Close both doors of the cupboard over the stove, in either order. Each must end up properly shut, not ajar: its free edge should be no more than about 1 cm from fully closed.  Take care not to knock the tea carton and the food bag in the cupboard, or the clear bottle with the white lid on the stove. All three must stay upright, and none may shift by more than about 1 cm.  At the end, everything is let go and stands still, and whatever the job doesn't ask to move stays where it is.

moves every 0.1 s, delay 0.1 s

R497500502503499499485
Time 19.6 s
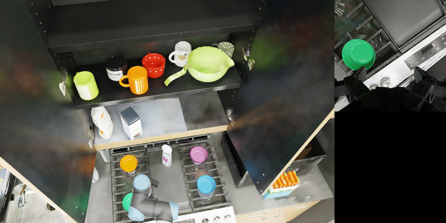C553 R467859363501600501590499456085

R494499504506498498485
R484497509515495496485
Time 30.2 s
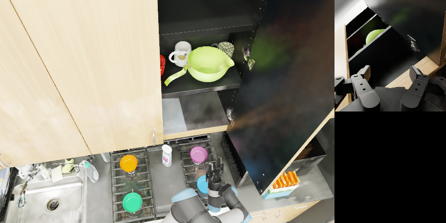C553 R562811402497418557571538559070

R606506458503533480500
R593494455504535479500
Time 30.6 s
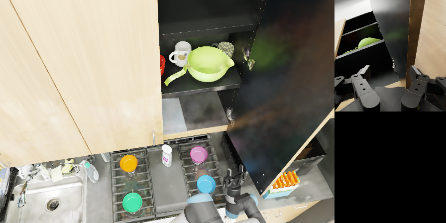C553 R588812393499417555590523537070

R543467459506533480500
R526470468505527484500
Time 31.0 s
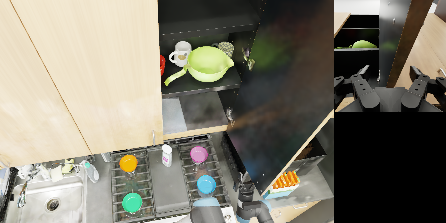C553 R599806384499414552599506513070

R503488490501509495500
R501492494500505497500
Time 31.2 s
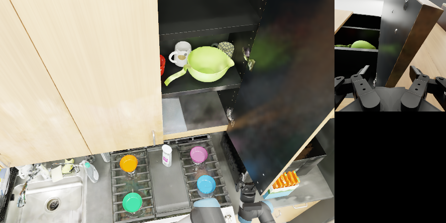C553 R600804382499414551600502506070

R500495496
R500496497
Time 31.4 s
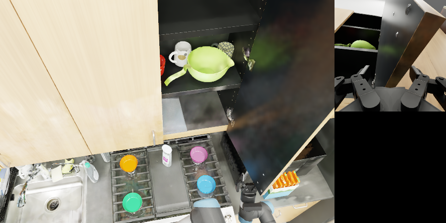C553 R601803381499414551600501503070

R500497498
R500498498
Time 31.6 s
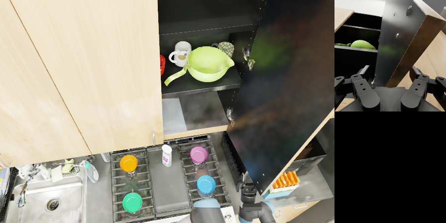C553 R601803381499414551600500503070

hold
hold
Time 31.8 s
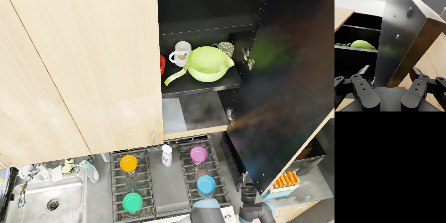C553 R601802380499414551600500502070

hold
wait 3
R496499499501501499473
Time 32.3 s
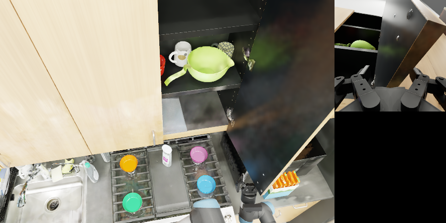C553 R601802380499414551600500502070

R492498498501503497473
R485497495502506494472
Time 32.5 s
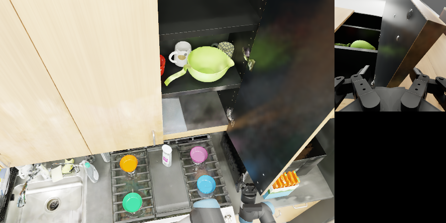C553 R601802380499414551600500502070

R478497494502509492490
R472497493502511491478
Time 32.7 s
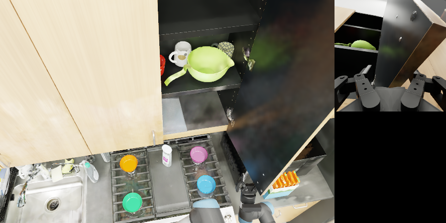C553 R599802379499414550600498500055

R467497493502512490493
R461498494503513489500
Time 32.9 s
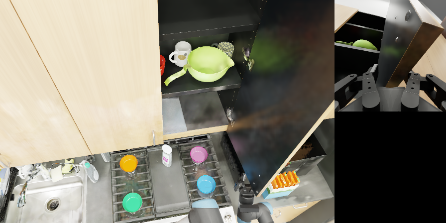C553 R596801379498413550600495495042

R457498495503514488500
R452498497503516487500
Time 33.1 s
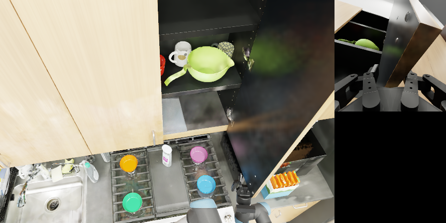C553 R592801378497413549599491490041

R448497498502518486500
R444497501502520486505
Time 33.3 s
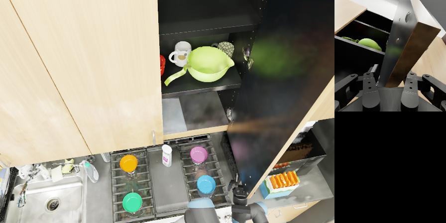C553 R587801377495413548598486483041

R441496504502521485505
R438496508502522485508
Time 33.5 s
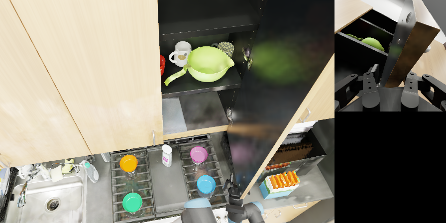C553 R581801377494413548595480475041

R435496512502523484508
R433496516501524484508
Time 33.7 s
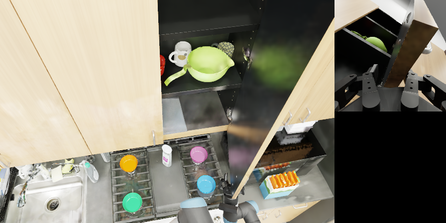C553 R573800378494413548591475467044

R432496520501524483506
R432496525500525483508
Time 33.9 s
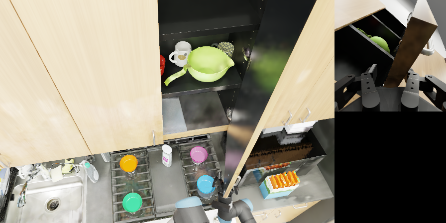C553 R566800379493413548585469458048

R432496529500525483506
R434496535499525483509
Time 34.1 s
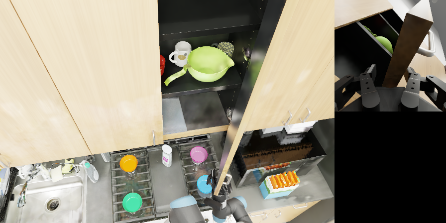C553 R558799382492413549578464449050

R436496539499525483507
R439497543498525483509
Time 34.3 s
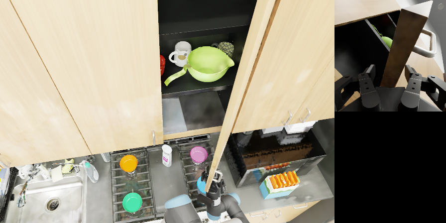C553 R550799386491414550569458441054

R442497546497524483507
R446497549497524483509
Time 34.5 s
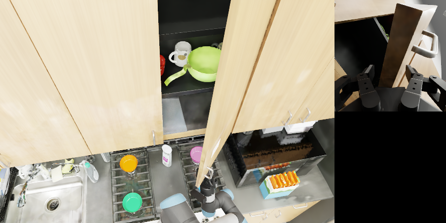C553 R542798391490415552560453435057

R449497551496523483507
R453497551496522484509
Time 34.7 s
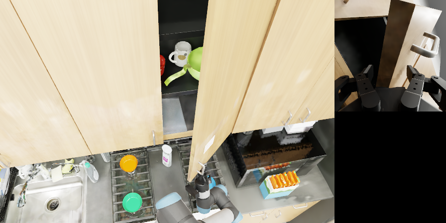C553 R536798397490416554549449430061

R457498551496521484506
R461499549495520485506
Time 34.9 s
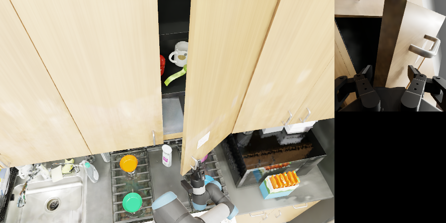C553 R530797403489418556539444426064

R464500548495520485500
R470501547495516488500
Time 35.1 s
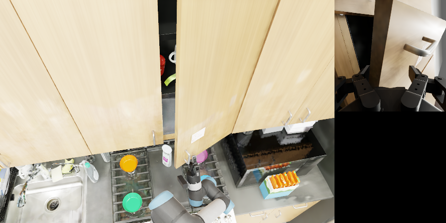C553 R525797408489420559529441425068

R475502546496512491500
R482506543497508494500
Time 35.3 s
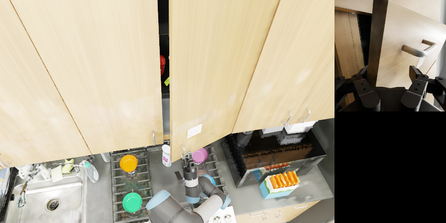C553 R521797414489422561520438424069

R487511540498504497500
R491515535
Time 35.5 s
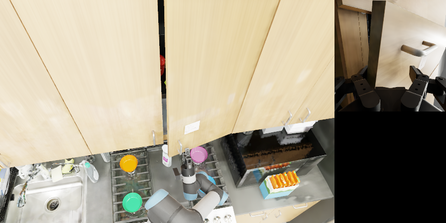C553 R519797419489423563515436424069

R494518530
R496522520
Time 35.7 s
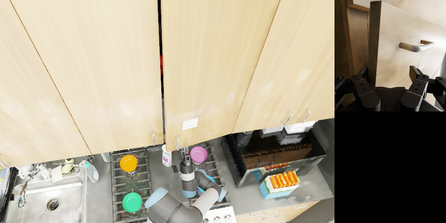C553 R517799423489423563514436425069

R498526512
R502527489500500500515
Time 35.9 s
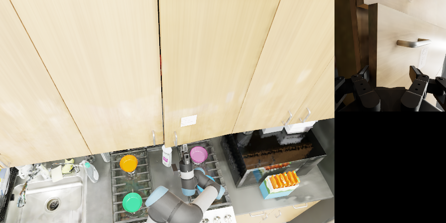C553 R517801426489423563513436425069

R506526468500500500515
R509520451500500500515
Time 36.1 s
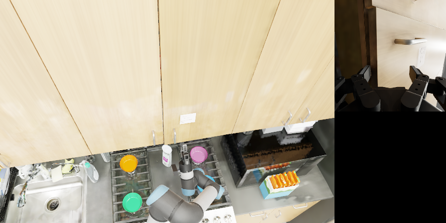C553 R517804426489423563513436425069

R511514439500500500515
R509508445500500500509
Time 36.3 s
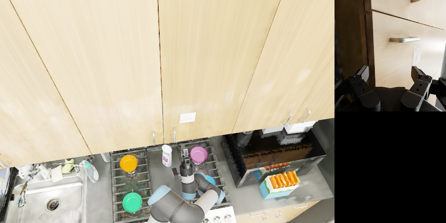C553 R518807420489424564514436425080

R506504453
R503502469
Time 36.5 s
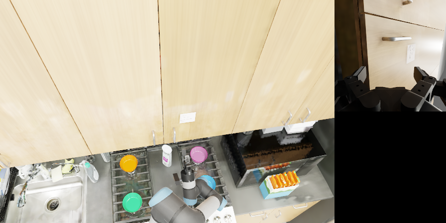C553 R519808413489424564514436425084

R502501481
R501500490
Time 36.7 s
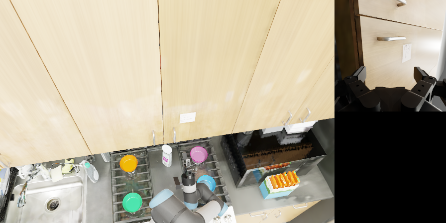C553 R520808409489424564514435425084

R500500495
R500500498
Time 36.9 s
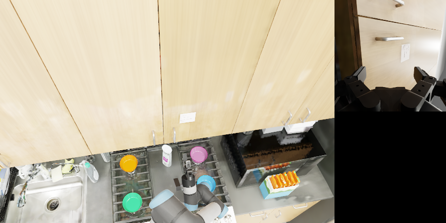C553 R520808407489424564514435425085

hold
hold
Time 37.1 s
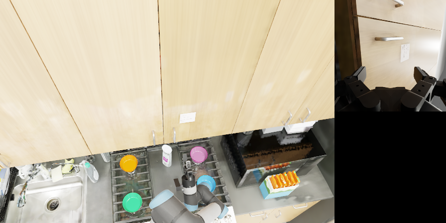C553 R520808407489424564514435425085

hold
hold
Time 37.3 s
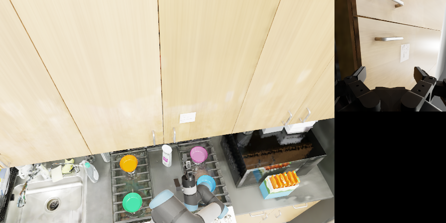C553 R520808407489424564514436425085

hold
hold
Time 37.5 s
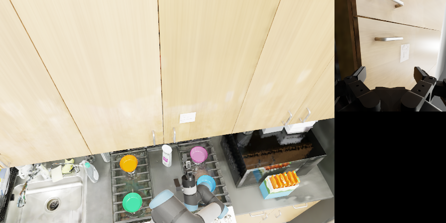C553 R520808407489424563514436425085

hold
hold
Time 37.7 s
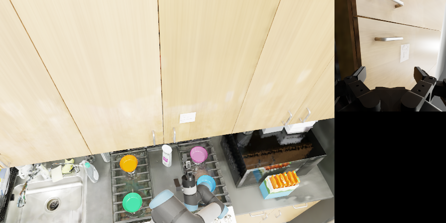C553 R520808407489424563514436425085

hold
hold
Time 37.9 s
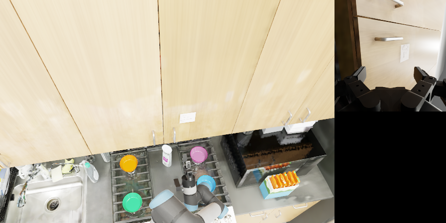C553 R520808407489424563514436425085

hold
hold
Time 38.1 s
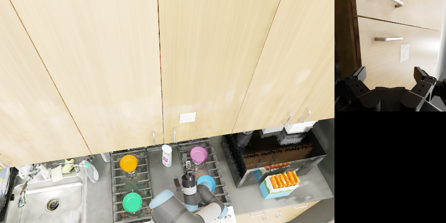C553 R520808407489424563514436425085

done
